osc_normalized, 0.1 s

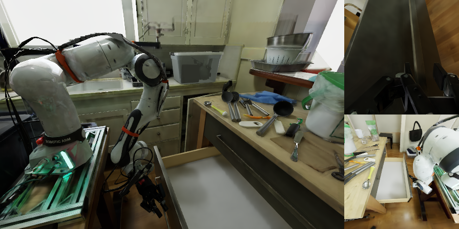R 338 -196 -318, 48 -81 -34, -64 -6 -76, 37. Camera 278 -541 317, 24 86 -44, 97 -25 2

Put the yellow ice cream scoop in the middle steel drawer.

[0.003, 0.000, -0.001, 0.000, 0.000, 0.000, 0.17]
